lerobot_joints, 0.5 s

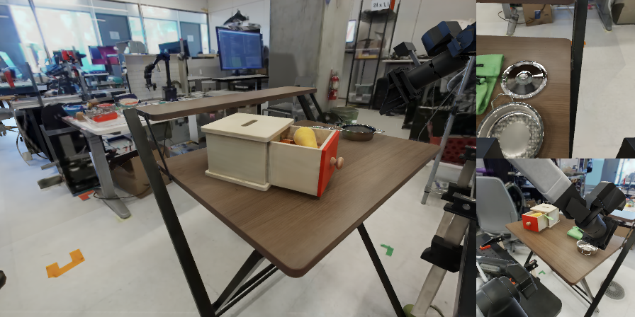R joints -34 126 82 4 -27 -20, 486 -248 79, 81 0 -58, 0 -100 -1, 36. Camera 282 557 234, 68 -62 -39, -69 -72 -3
{"j1.pos": -33.8, "j2.pos": 126.3, "j3.pos": 81.8, "j4.pos": 3.7, "j5.pos": -27.2, "j6.pos": -20.4, "grip.pos": 49}

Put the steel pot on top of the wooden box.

{"j1.pos": -29.7, "j2.pos": 134.4, "j3.pos": 89.3, "j4.pos": 5.4, "j5.pos": -25.1, "j6.pos": -18.7, "grip.pos": 50}
